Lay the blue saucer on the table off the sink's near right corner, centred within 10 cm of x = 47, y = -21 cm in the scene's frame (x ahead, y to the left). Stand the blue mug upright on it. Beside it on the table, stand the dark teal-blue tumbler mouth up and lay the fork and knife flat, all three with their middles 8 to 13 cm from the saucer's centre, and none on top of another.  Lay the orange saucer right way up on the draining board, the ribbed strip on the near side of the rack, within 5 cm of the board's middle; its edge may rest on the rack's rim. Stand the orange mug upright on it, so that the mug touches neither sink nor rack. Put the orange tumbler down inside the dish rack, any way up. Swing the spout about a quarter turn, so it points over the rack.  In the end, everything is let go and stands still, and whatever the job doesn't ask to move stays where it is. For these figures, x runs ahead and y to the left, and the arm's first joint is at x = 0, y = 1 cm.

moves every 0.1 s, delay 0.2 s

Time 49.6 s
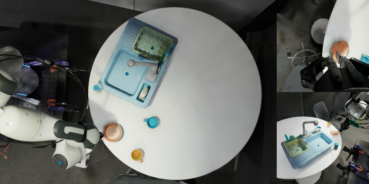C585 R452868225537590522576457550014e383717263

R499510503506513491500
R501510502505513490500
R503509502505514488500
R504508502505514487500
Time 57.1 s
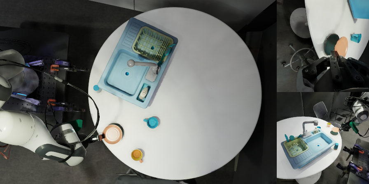C585 R456864225565575512574434515003e379717261

R499500506
R499499505
R499499503
R500498501
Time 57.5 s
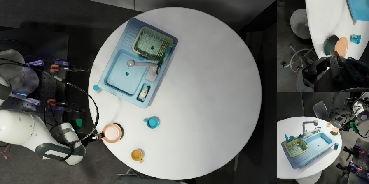C585 R455865227564575513574434515003e379716261

R500498499
R500498498
R499499499
hold
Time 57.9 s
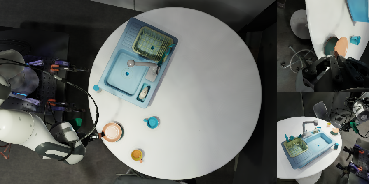C585 R455864227564575514574434515003e379716261

hold
hold
hold
hold
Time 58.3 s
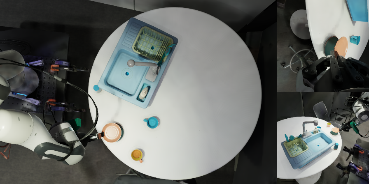C585 R455864227565575514574434515003e378715262

R500493500
R501486500
R501478503500497500497
R501472507500496500497
R503469518500493500497
R505468527499492500497
R506471537499492500497
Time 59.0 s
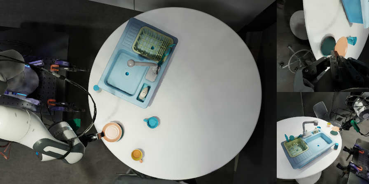C585 R456858229564575517572433518003e376713267

R508473543499492501497
R507477542500492501497
R508479543500492501497
R509480543499492501497
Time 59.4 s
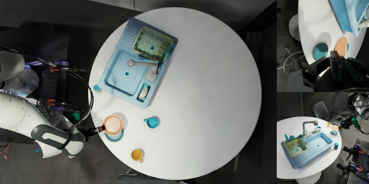C585 R458850240563574522570433524003e374709277

R509482543499493501497
R510483545499493500497
R511483547499493500497
R511483545500493500497
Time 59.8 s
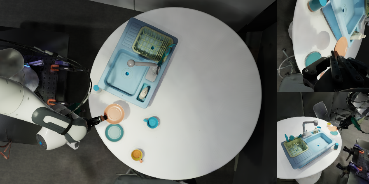C585 R461846252560575527569434530003e371707286

R513483545500494500497
R513484546500494499497
R513485545499494499497
R514485546500494499497
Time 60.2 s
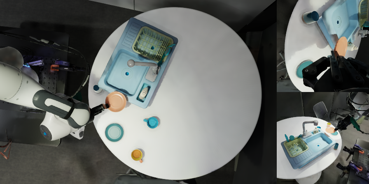C585 R463842266557576532567434536003e369705294

R515485547500494499497
R515485546500495498497
R516486547500495498497
R516486548500495498497
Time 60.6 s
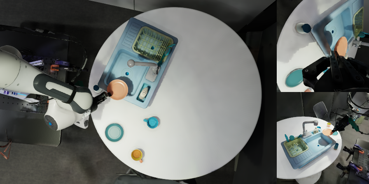C585 R466839279554576536564435541003e366705300

R516487546500495499497
R516488547500495499497
R517488547500495498497
R519488545499496498497
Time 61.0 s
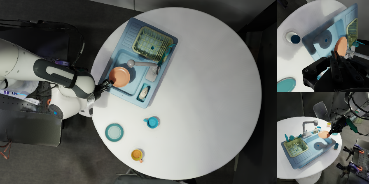C585 R469837293551576541561435546003e364705304

R521488546499496498497
R523488547499495498497
R524489547500495498497
R525490548500495498497
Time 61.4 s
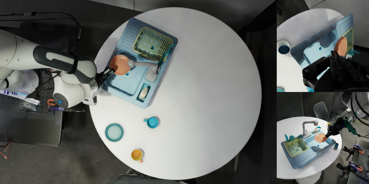C585 R471835307547576544557435551003e362705307

R525493549501495498497
R525495549501495499497
R525499550502495499497
R526501551502494499497
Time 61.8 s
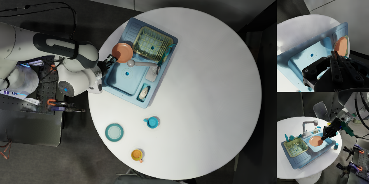C585 R474833320544576547552436556003e363705308

R525503545502495499497
R524507543502494499497
R524511541502494500497
R522516535501493499497
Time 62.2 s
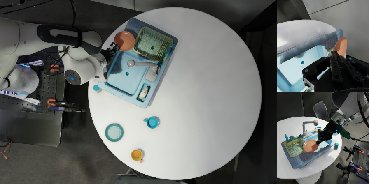C585 R476833333541576550548435559003e367706306

R521520528501493499497
R518525519501494499497
R517528512501496499497
R516527508501497499497
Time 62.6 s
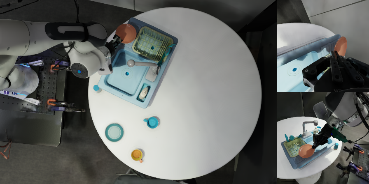C585 R478837341537576553545435561003e375707302

R515524507
R515520506
R515517505
R515515504
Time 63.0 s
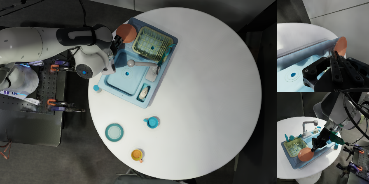C585 R479844342535576554544435563003e383709297

R514514504
R513514503
R513514503
R513511503
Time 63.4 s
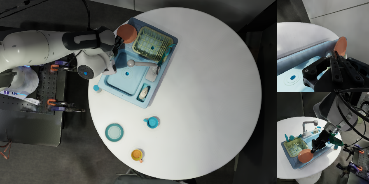C585 R479847342535576555543435562003e387711295

R513509503
R512507503
R512506503
R511505502
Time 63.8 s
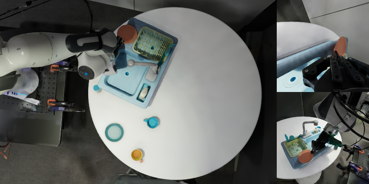C585 R479848342535576555543435562003e389712293

R511505502
R510505502
R507504502
R504503501
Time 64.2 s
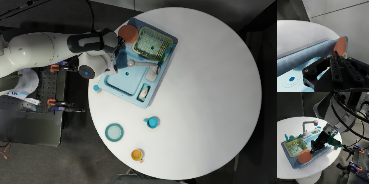C585 R481849342536576555543434562003e390713293

R502501500
hold
hold
R498498500
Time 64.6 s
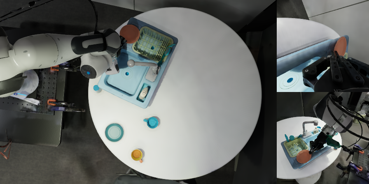C585 R483850343536575555543434562003e392714292

R498499500
R498499499
R498499499
R498499499
R498499499
R498499499
R498499499
R498499499
R498499499
R498499499
R498499499
R498499500
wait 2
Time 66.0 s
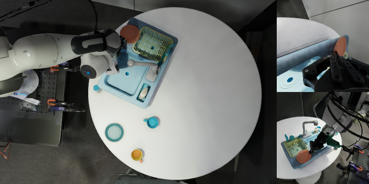C585 R482850342537575555543434562003e392714292

hold
hold
hold
R500500501500500500514
R500500501500500500510
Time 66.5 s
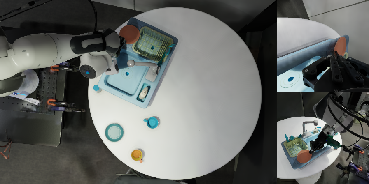C585 R482850342537576554543435562003e392713293

R500500501500500500509
hold
hold
hold
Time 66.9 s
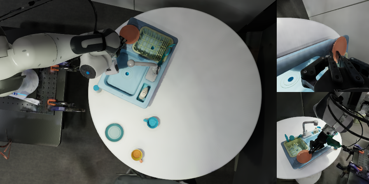C585 R482850342537576554543434562012e392713293

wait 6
R497500495
R494500491
R491499486
R489498482
R489491481
R490484482
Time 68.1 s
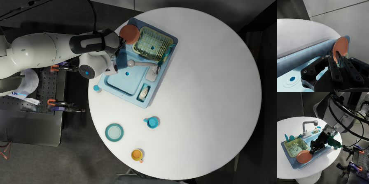C585 R480850341537576553543435563012e390712293

R491472485
R491462487
R491452490
R491445492
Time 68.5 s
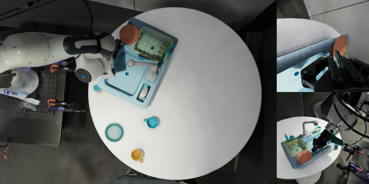C585 R479844337538575554542434562012e382709297

R491449493
R490455493
R490472493
R490486494
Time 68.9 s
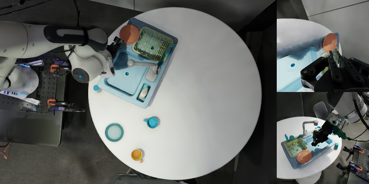C585 R479829337539575554541433562012e369706304

R492496495500500503500
R493501496501500503500
R495502496501499503500
R496502497501499503500
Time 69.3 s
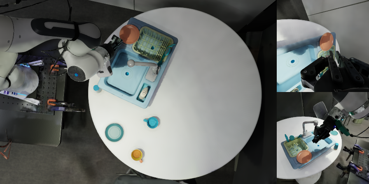C585 R478825336539575553541434563012e362705308

R498501498
hold
hold
hold
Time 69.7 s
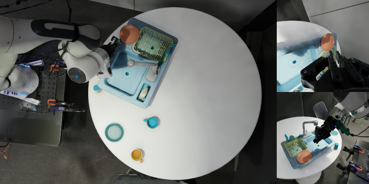C585 R477826335537576554542434563012e362705308

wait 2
R501500499e500500499
R500501495499499499500e500500499
R498503489497497497500e499500498
R496506481494494494500e499499497
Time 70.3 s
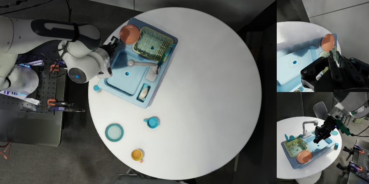C585 R477826335537576554542435563012e362705308

R493510474491491492500e498499495
R489513468488489490500e496499494
R487515463485487488500e495499494
R484517459483485487500e494499493
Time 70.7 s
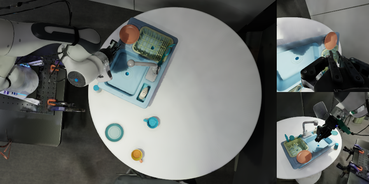C585 R476827329537577552535436568012e362705307

R481518456481483487500e493499493
R478519454480481487500e492498492
R475519453478479487500e491498492
R472520453478478487500e490498491
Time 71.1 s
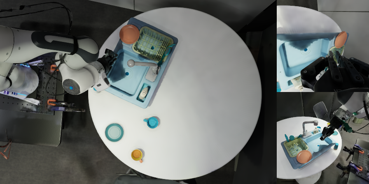C585 R471833316539580546517444581012e361705304

R470520454478477487500e490499491
R467520456478477488500e489499490
R466520458478476489500e489499490
R465520461478476490500e489499489
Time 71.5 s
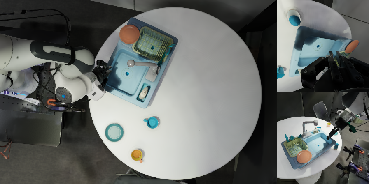C585 R464839303540583539494460591012e360704301

R464519464479476491500e490499490
R464519467480476492500e490499490
R465517470482477493500e490499490
R467516473483478494500e491500490
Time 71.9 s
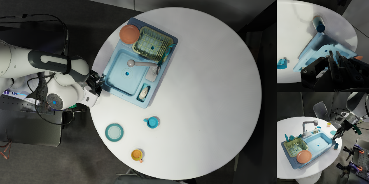C585 R454845292538586533470478593012e358704298

R470514476485480495500e491500491
R473512480486482495500e492500492
R477510483488484496500e492500493
R481507486489487497500e493500495
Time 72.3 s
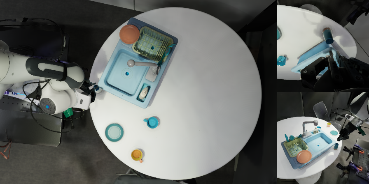C585 R445850286536588530453490587012e357704295

R487504489491490497500e493500496
R492501491493493497500e494500498
R495500493494495498500
R496499493495497498500
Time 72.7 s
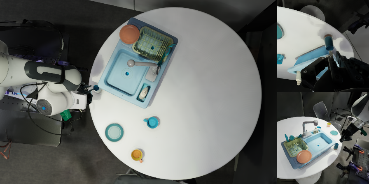C585 R441852284535589528444495583012e356704294

R497499493495498498500
R497499493495498498500
R498499495496498498500
R499499497
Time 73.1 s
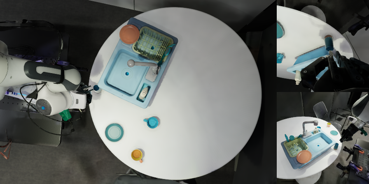C585 R440852283535590527443498582012e356704293

hold
hold
hold
hold
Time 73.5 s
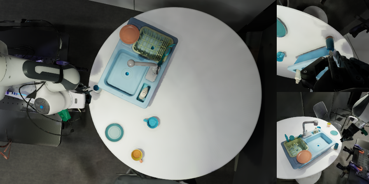C585 R440852282536590525442501581012e355704293

hold
R504511501501501501540
R507522502501500501540
R507522501500500501540
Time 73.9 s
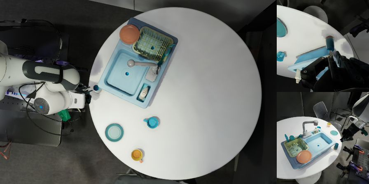C585 R440852283536590525442500582015e356704293

R511527499499500502540
R514528499499500502533
R515529499499499502525
R515528499499499503516
